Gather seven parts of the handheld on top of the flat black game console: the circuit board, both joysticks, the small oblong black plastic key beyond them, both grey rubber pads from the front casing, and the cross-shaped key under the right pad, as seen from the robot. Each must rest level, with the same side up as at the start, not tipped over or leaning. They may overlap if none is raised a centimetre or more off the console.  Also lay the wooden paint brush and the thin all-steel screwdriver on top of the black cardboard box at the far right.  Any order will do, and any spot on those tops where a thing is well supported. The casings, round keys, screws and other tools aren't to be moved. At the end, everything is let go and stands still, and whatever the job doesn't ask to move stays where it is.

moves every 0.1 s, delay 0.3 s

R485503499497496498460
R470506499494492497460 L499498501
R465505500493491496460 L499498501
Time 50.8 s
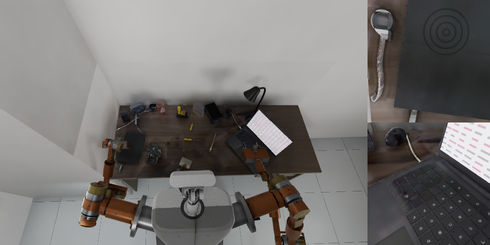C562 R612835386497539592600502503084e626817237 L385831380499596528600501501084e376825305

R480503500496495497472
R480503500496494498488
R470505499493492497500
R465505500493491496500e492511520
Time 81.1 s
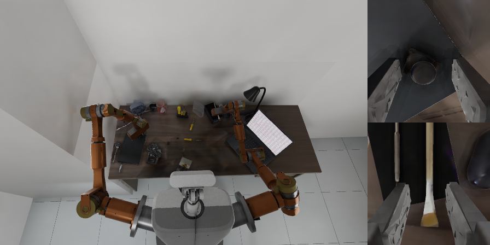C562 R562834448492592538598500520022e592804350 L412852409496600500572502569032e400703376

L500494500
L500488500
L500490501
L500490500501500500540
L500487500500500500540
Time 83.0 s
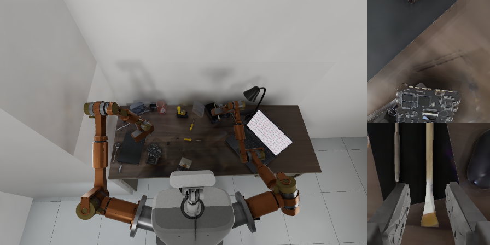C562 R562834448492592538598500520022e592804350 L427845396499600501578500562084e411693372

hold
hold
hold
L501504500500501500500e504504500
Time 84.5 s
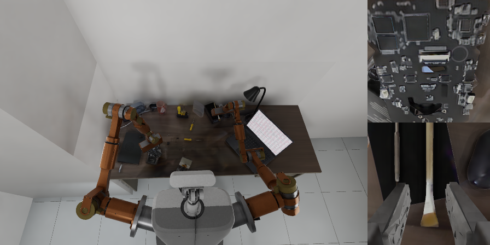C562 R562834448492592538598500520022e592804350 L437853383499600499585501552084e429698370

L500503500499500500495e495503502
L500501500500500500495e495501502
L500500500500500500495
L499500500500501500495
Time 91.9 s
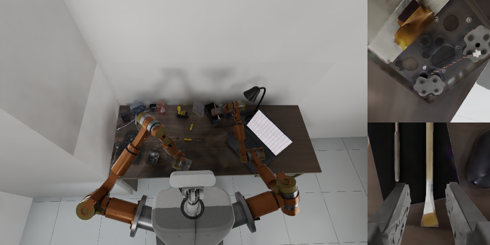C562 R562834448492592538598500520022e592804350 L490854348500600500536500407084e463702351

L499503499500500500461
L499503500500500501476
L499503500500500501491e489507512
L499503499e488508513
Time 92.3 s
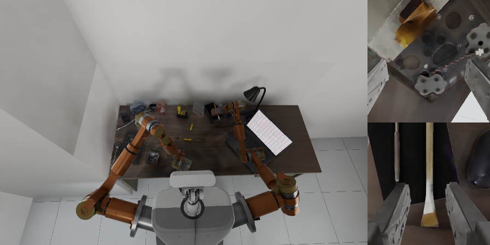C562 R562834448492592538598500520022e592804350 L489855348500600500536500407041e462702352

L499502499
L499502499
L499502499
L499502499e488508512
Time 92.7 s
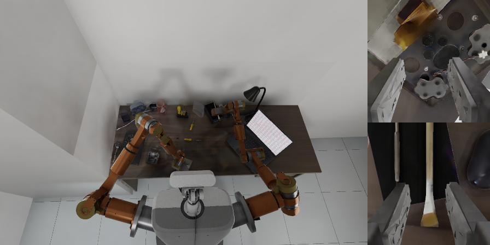C562 R562834448492592538598500520022e592804350 L489856348499600500536501407026e460705355

L499503500e484510515
L499503500
L500502499
L500502499499501500500e489507509
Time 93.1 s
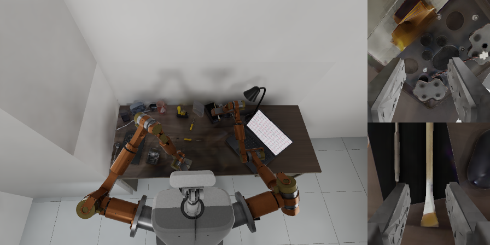C562 R562834448492592538598500520022e592804350 L489857348499600500536501407026e457707357

L499501500e489507510
hold
hold
hold
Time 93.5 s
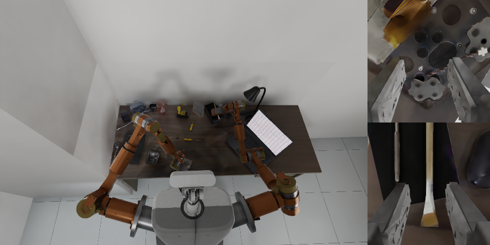C562 R562834448492592538598500520022e592804350 L488858347499600499535500407026e455709359

L500503500
L499506500501500499500
L499506500
L499504500e489511510
L497502499e483512515
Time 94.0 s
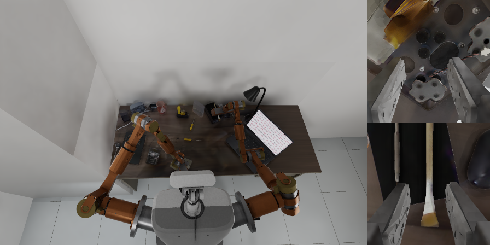C562 R562834448492592538598500520022e592804350 L488858348499600500536500407026e454710360

L495502498
L497501499
L499500500500501500495e492505506
L500500500500501500495e492505506
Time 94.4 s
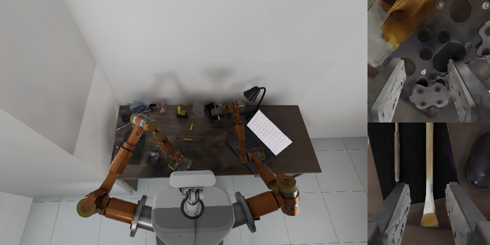C562 R562834448492592538598500520022e592804350 L487860347500600501535501406026e451713362

L499500499500500500495
L499500500500500500495
L500500501500500500495
L500500500500500500495
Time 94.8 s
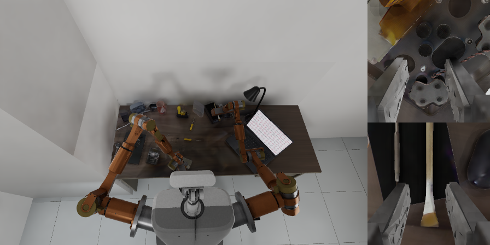C562 R562834448492592538598500520022e592804350 L487860347500600500535500406021e450713364

L500500500500500500495
L500500500500500500495
L500500500500500500495
L500500500500500500495
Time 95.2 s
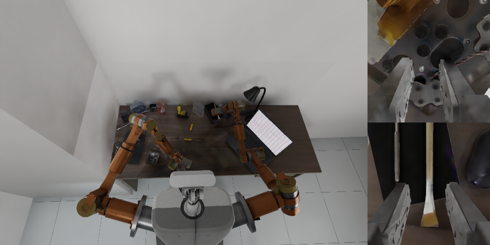C562 R562834448492592538598500520022e592804350 L487860347500600500534500406015e449714364

L500494500500500500508
L500488500
L500488500
L500494500e490501506
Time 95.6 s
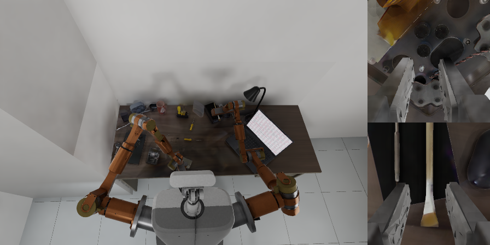C562 R562834448492592538598500520022e592804350 L487859347500600500534500406015e449713364

L500498500e491505506
hold
hold
hold
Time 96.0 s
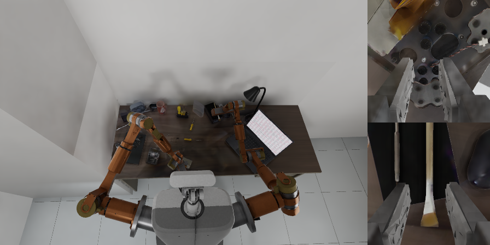C562 R562834448492592538598500520022e592804350 L487856347500600501535501406015e447711365

hold
L500494501500500500506
L500488500
L500486500
L500486501e489494505
L500486501e487496506
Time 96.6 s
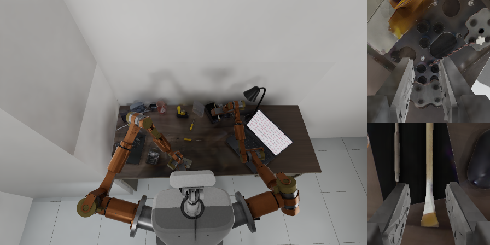C562 R562834448492592538598500520022e592804350 L487855347500600500534500406015e445711365

L501489501
L500494500
hold
hold
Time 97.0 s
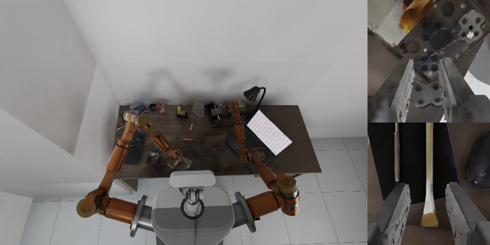C562 R562834448492592538598500520022e592804350 L487849347500600501534500406015e442708366

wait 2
L495501504500499501500e499499500
L482504513500497502500e494496502
L463506525500494503500e487492505
L445506536499492505500e480487507
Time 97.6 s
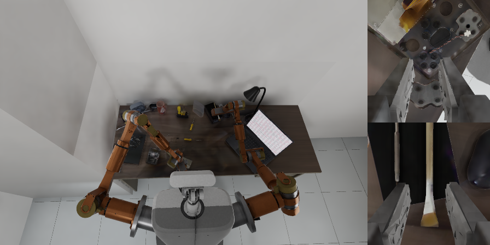C562 R562834448492592538598500520022e592804350 L487848347500600500535500406015e441707367

L432505542498489505500e474485508
L424503543499486504500e469484509
L416500542500484504500e465483509
L411496539500481502500e462482508
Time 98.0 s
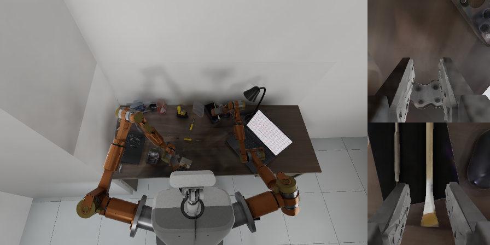C562 R562834448492592538598500520022e592804350 L468850358494600499543501410014e435703368

L411494533501481501500e461483506
L413492528503481500500e460484505
L418491521504481500500e462487503
L428491514504483500500e466489502
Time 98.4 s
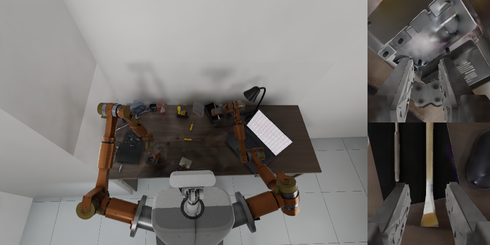C562 R562834448492592538598500520022e592804350 L426850376490599496566503425015e418695372

L440492508504486500500e471492501
L455494504503490500500e479494500
L474496502501495500500e487497500
L490499501e496499500
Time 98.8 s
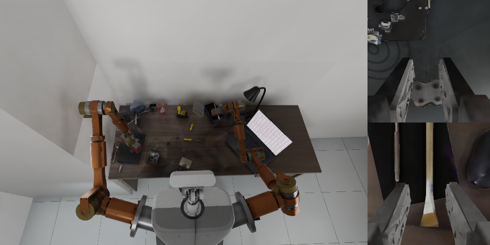C562 R562834448492592538598500520022e592804350 L398847381490600499581507442015e405691372

hold
hold
hold
hold
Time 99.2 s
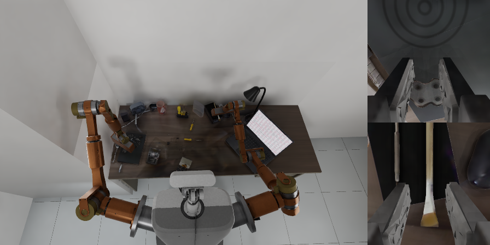C562 R562834448492592538598500520022e592804350 L388845381491600499585508448015e400689372

L501506500
L501512500
L500514500
L500513500
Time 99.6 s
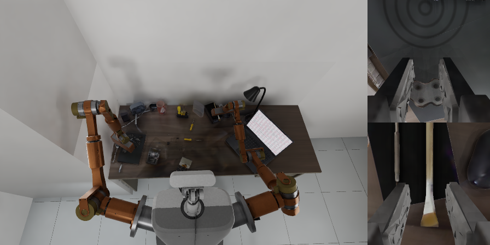C562 R562834448492592538598500520022e592804350 L388846381491600499585508448015e400690373

L500510499
L500507499
L500503500500500500517
L500501500500500500517
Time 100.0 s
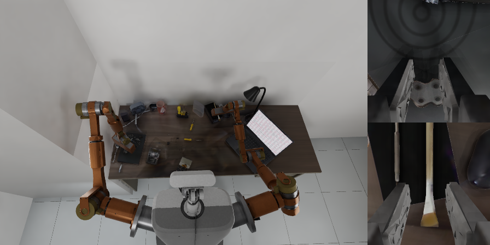C562 R562834448492592538598500520022e592804350 L388851381491600499585508448015e402695374

L500500500500500500505
hold
hold
hold
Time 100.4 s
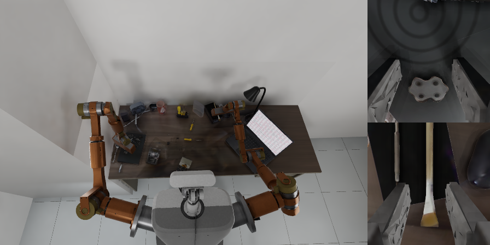C562 R562834448492592538598500520022e592804350 L388852381491600499585508448032e402696375

L500494500
L500488500
L500490501
L500490500501500500495
L500487500500500500495
L499486501
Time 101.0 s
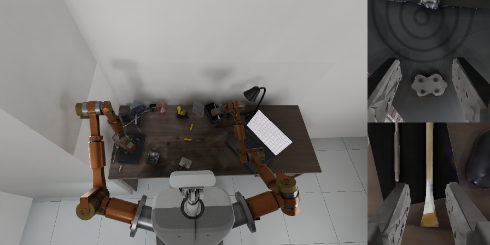C562 R562834448492592538598500520022e592804350 L389849382491600500585508448032e401693374

L500485501
L500485500
L500491500
L500497501
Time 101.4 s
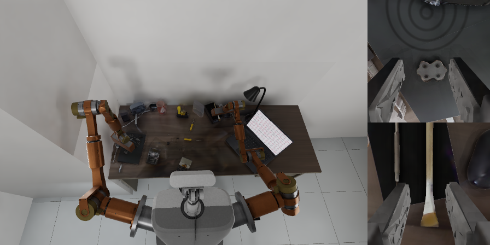C562 R562834448492592538598500520022e592804350 L388844382490600500585508448027e400689372

hold
hold
hold
L503500501500502500500e505500500
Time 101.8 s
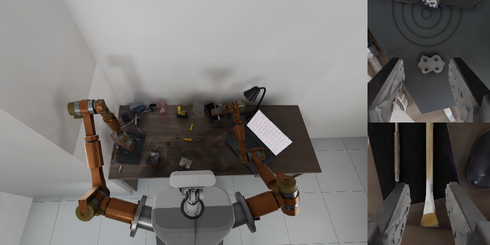C562 R562834448492592538598500520022e592804350 L389841382491600500585508448027e399685371

L513500504500509500500e512500499
L526501508500518500500e520501499
L539502510500526501500e529503498
L551503509499533501500e537504497
L563505506498540501500e543506495
L573507500498542501500e547509492
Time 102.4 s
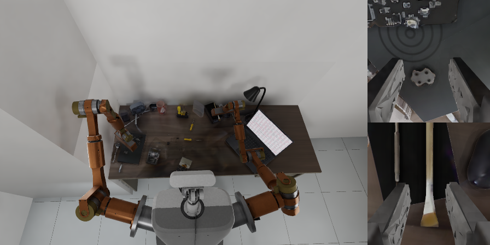C562 R562834448492592538598500520022e592804350 L396841384491600501574508433027e405686370

L579509492498547501500e550511489
L584511483498549501500e552513487
L586512472497549500500e552515484
L584514462496548500500e550516482
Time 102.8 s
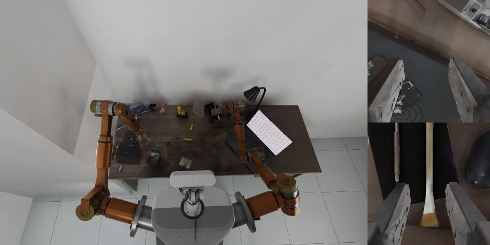C562 R562834448492592538598500520022e592804350 L424843387491600504522506403027e423689368

L578514455496545500500e545517481
L574513449496543499500e542517480
L563511448497538499500e537516480
L554510449497534499500e532515481
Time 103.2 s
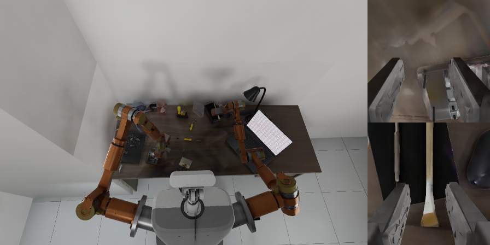C562 R562834448492592538598500520022e592804350 L460848375495600505451501413027e444695362

L542508455497528499500e525513484
L529506465498519499500e518509488
L516503480499511499500e510505493
L506501492499504500500e504502497
